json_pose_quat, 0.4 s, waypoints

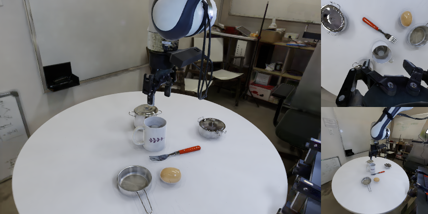R 633 38 184, 0 0 -100, -6 100 0, 88. Camera 250 538 489, 53 -71 -46, -78 -62 5
{"arm": {"position": [0.633, 0.038, 0.184], "rotation": [0.001, 0.029, -1.000, -0.002], "gripper": 0.088}}

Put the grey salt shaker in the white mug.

{"arm": {"position": [0.632, 0.036, 0.185], "rotation": [0.000, 0.026, -1.000, 0.000], "gripper": 0.087}}
